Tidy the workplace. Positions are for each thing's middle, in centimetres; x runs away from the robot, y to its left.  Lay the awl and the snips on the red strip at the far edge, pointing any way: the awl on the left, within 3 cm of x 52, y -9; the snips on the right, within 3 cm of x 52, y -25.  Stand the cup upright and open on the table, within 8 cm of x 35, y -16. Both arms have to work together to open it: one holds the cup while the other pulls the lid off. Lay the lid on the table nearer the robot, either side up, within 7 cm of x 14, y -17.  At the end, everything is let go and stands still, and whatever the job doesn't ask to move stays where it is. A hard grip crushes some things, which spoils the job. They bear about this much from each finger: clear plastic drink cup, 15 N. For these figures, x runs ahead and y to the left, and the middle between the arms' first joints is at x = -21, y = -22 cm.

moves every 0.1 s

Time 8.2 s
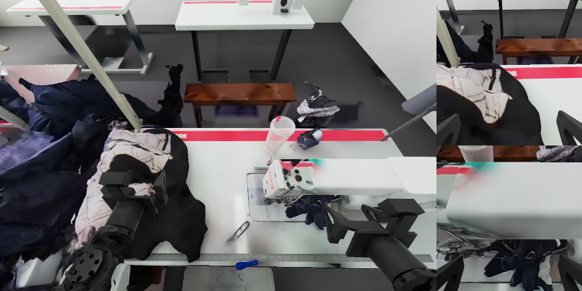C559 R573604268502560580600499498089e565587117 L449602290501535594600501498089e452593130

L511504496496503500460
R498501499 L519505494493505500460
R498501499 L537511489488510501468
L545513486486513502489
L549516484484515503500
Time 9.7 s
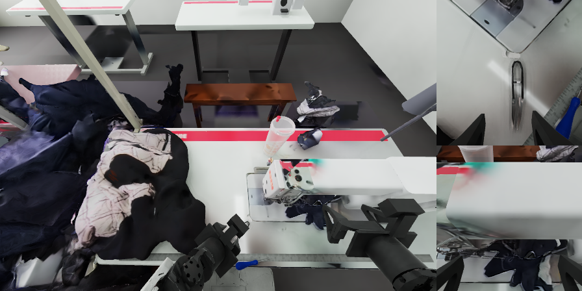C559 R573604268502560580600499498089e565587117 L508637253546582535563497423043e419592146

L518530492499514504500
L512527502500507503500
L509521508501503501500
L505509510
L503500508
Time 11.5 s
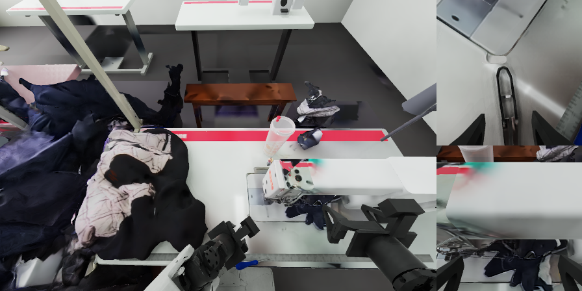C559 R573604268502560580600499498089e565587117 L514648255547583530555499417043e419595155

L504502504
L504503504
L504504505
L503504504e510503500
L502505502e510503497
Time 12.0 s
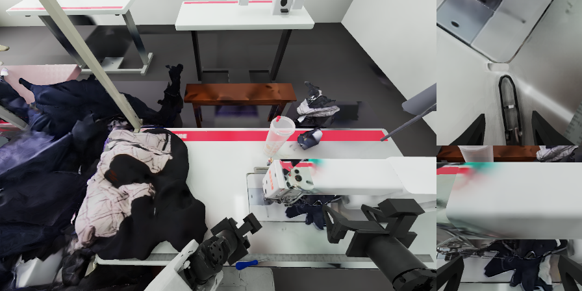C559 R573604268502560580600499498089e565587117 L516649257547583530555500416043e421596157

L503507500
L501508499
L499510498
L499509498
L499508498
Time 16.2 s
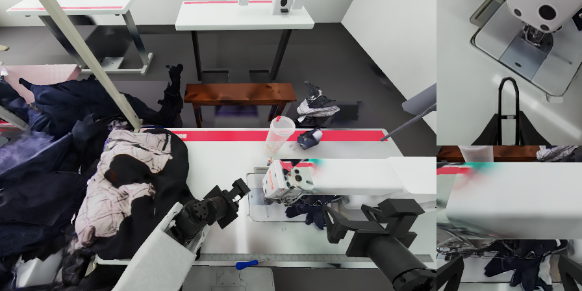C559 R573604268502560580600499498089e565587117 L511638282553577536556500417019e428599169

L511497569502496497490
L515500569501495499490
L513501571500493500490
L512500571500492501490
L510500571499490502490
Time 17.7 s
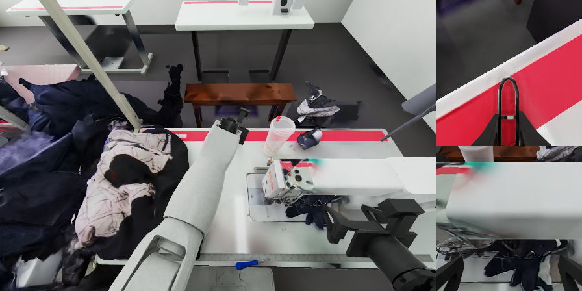C559 R573604268502560580600499498089e565587117 L521654355530583547586498449018e476586227

L495510502
L494503503501500501526
L496501502500500501526
L497500502500500501522
L496500502
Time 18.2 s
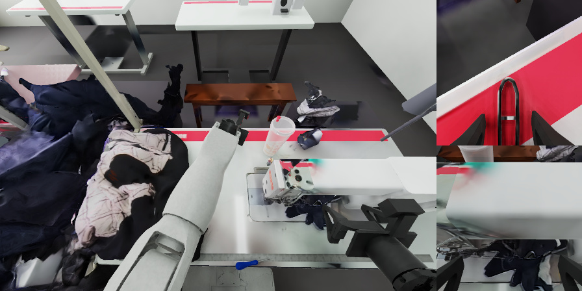C559 R573604268502560580600499498089e565587117 L521656356530583547586498449042e474586229

L497500502
L497500501
L497500501
L498500500
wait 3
L498488498
L497474496
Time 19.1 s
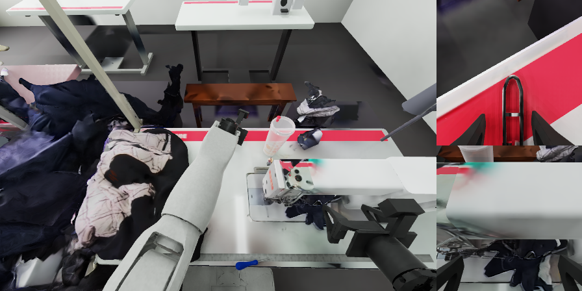C559 R573604268502560580600499498089e565587117 L519653356528584547586499449042e472587227

L497463483502504499500
L498464468503508498500
L495478447504512497500
L490495434503515497500e444525449
L489503426502516497500e440521447
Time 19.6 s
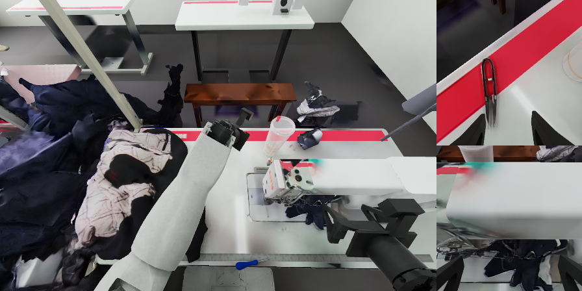C559 R573604268502560580600499498089e565587117 L519638338540579547576500435042e457595212

L489499426503517497500e440515448
L492495427503517497500e446510449
L495496427502516497500
L496502429500514499500
L498505429499514500500
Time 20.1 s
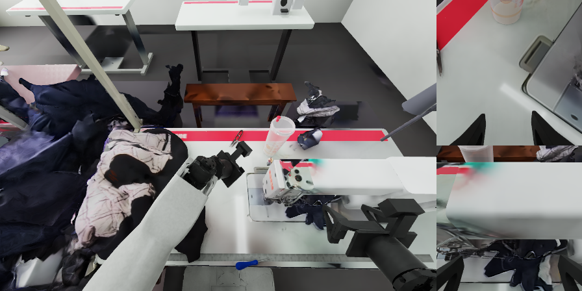C559 R573604268502560580600499498089e565587117 L516636304554576537556500417042e433599190

L499507430499513500500
L497507432499511501500
L498509431498511503500
L501509429497511503500
L500506430498511503500
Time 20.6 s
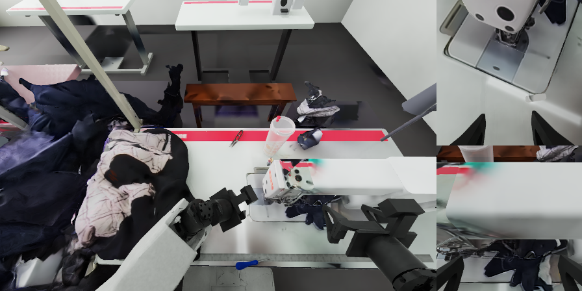C559 R573604268502560580600499498089e565587117 L516639272558578524539500408042e417595173

L499504431498511503500
L499503430498512503500e475487468
L499501431498512504500e477486470
L502505436498511504500
L505509438497511503500
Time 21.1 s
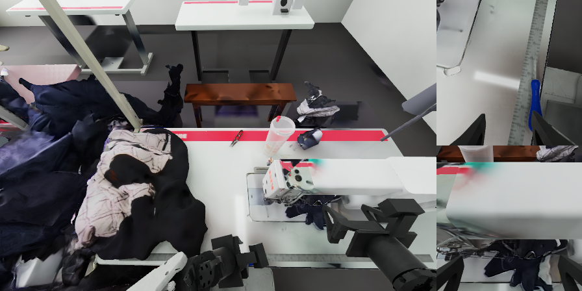C559 R573604268502560580600499498089e565587117 L516640240556582512520500402042e406590161

L507516464498507502500
L508522484499503501500
L507516497e512505492
L506503501e510504494
L505496500
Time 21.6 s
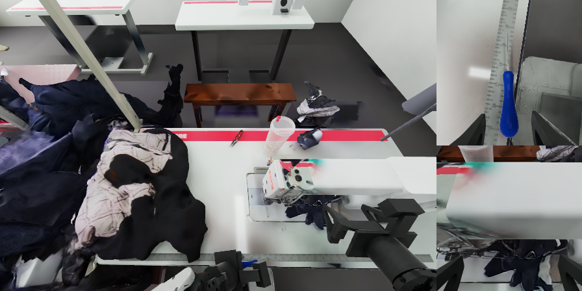C559 R573604268502560580600499498089e565587117 L517648233554584509515501401042e406589157

L504498498
L502499498
L502499498
L502499498
hold
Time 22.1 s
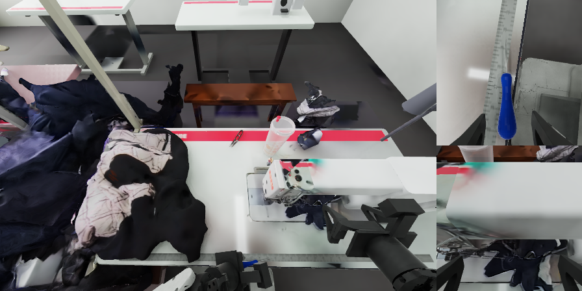C559 R573604268502560580600499498089e565587117 L517648233554584508515500401042e407590157

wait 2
L503507501
L506515502
L508518504
L508518503
L505511503
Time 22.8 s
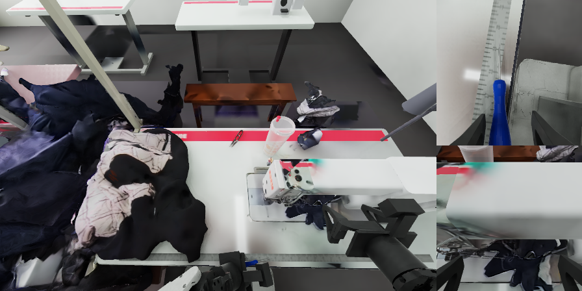C559 R573604268502560580600499498089e565587117 L520654232555583507515498401042e410591157

L502507504e509503495
L500504503e507502494
L502503502
L501503499500500500460
L500502499500500500460
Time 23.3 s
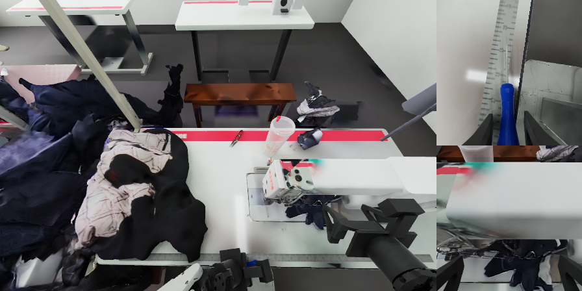C559 R573604268502560580600499498089e565587117 L521655234555583508515500401023e412592156

L500501500500500500471
L500500500500500500483
L500500500500500500483
L500500500500500500483
L500489500
L500478500
L500466500
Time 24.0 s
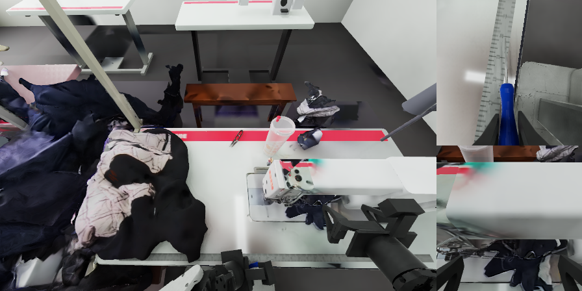C559 R573604268502560580600499498089e565587117 L522650232556583507515498401017e412592156

L500460501
L498476502e498499498
L498492502e502500496
L498500503
hold
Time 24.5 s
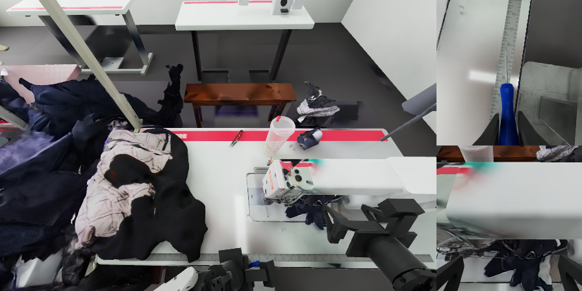C559 R573604268502560580600499498089e566587117 L520642234555583508515500401017e410591156

hold
hold
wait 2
R491492500501496500500 L493497512501500498490
R482484500502491500500 L486493524501501495490
R471475503502485500500 L476489542502501493490
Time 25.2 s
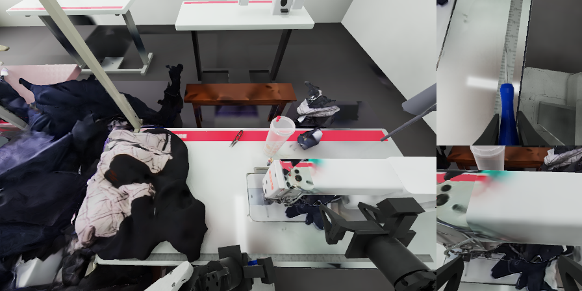C559 R568600268495559581600500506089e570587118 L519640237561579506514498401017e410591157

R469472505502481500500 L469488555503500492490
R472474510502480500500 L467489564503498493490
R478475515502481499500 L469490564502497493490
R484482517501482498500 L473493563502494493490
R487485519500483499500e555504543 L475494564502492494490e511507523
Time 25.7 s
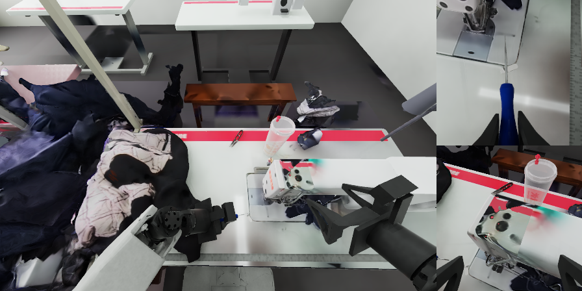C559 R556589273469557576593501537089e591589130 L504636267569571513520499402017e408591169

R491490521499484498500e554501546 L478497565502489495490
R494493522499484497500 L483497566502488495490
R498494524499486497500 L485500567502486496490
R500496523498487498500 L483502569502484497490
R501498524498487498500e546486547 L484502569502483497490
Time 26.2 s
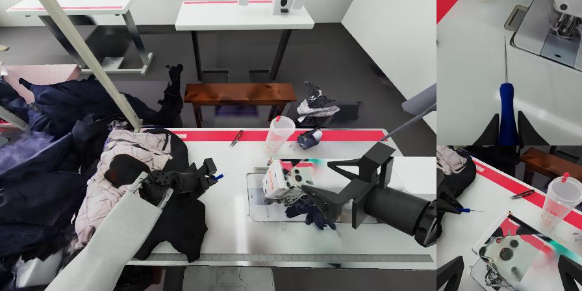C559 R552587283452561564580501559089e612588151 L494638299568566532542500409017e418596181

R504499525499488497500e547481547 L486502568502483497490
R506501526498487496500e546478548 L486502568501482497490
R509500527498487495500 L486501569501482497490
R510499528499489496500 L486501569502483497490
R509500526499490497500 L486501569502483498490
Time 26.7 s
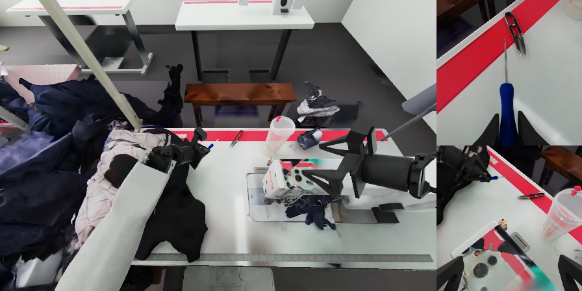C559 R554588294443566549566501575089e630579172 L485641332557564552568500427017e434598196

R508502525499491497500 L488500559500479500490
R508501524499491496500e525475537 L490499549498476502490
R509500524499492496500e524473536 L498499527494476503490
R511499524500491496500 L503499512491477503490
R512499525500492496500 L505501500490478503490
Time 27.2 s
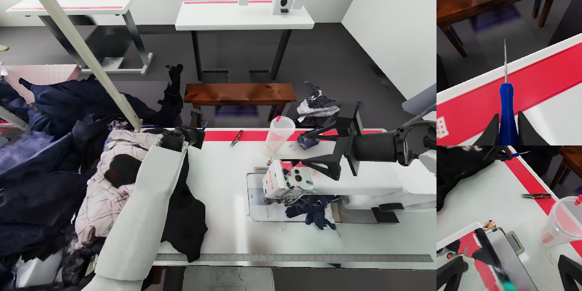C559 R556591303439570537553501585089e639569188 L479642349527571565592501461017e453597206

R510499524500492497500 L507501497490479502490
R508500524500492497500 L504504497490479501490
R508500524500491497500 L504508498490479501490
R509499526500491496500e503484533 L507517501492484500490
R510498527500491496500e501484533 L509525504493488499490e523490516
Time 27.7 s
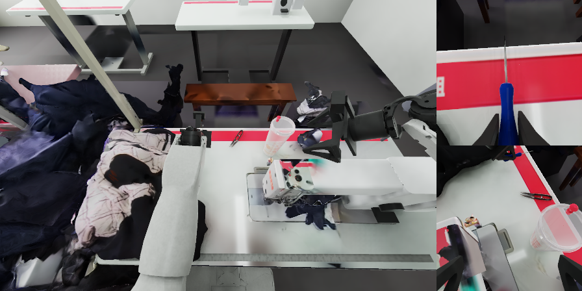C559 R558593312437573525538502593089e640563202 L479648347503582557600500495017e475595208

R511498528500491496500 L507523507496494499490e503494515
R511498530501491496500 L498520509
R508498530501490496500 L492513507
R506499529500490497500 L492507504
R505499530500489497500 L495502502500499501527e486502502
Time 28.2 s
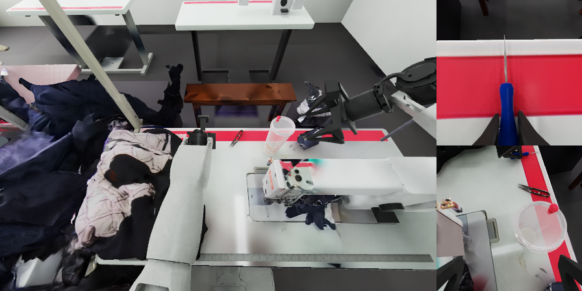C559 R563595324439578512520501598089e638558217 L482656349502583555600499498019e475594212

R507500532501488496500 L497500501500499500527e484502501
R506499531501487495500 L493486497500500501523
R504498530501487495500 L489471493500500502505
R502497528501485495500 L493462492
R502497526501484495500 L497464493
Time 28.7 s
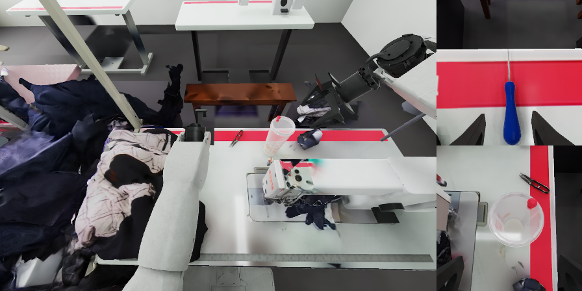C559 R567597336445583497495501600089e629554234 L481644348502583556600499499042e470595210

R501496523502483494500 L497482494
R500495521502481493500 L493493495e448502504
R498495519503480493500 L483496498499499503500e462500504
R497494519504479493500e481478531 L483498502500499503500
R496494516504478493500e483476528 L489496505
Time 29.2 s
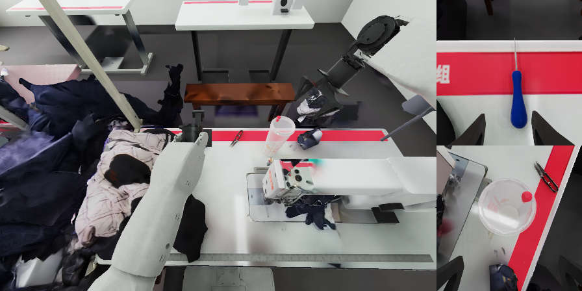C559 R567598343460590483461500592089e619547248 L478644345500584554600500499042e455597209

R500492516504477492500 L500496504
R498493517506478493500 L502497502
R495498515506478494500 L501498501e487498504
R493510506504484495500e491488512 L500498501e483498504
R491520499502490497500e497491507 L498498502
